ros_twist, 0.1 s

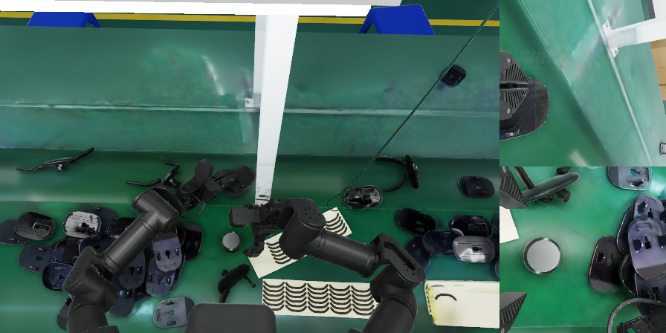R 383 -18 86, -7 41 -91, 99 15 -1, 100. L 620 30 42, 63 -51 -59, -64 -77 -1, 6. Camera 57 -32 1223, 45 0 -89, 2 -100 1

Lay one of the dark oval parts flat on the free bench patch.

right_twist: {linear: {x: -0.065, y: -0.136, z: -0.056}, angular: {x: 0.63, y: 0.33, z: -0.76}}
right_gripper: {position: 0.108}
left_twist: {linear: {x: -0.190, y: 0.013, z: 0.076}, angular: {x: 0.34, y: -0.19, z: -0.12}}
left_gripper: {position: 0.000}
